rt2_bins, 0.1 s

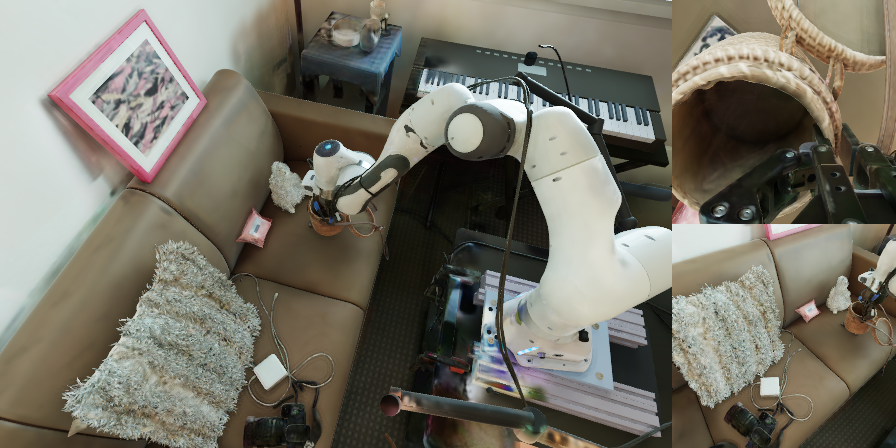R 580 -262 153, -4 2 -100, -65 76 4, 14. Camera 376 363 1199, 15 -50 -85, -96 -29 0

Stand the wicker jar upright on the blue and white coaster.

0 129 121 124 128 128 133 255
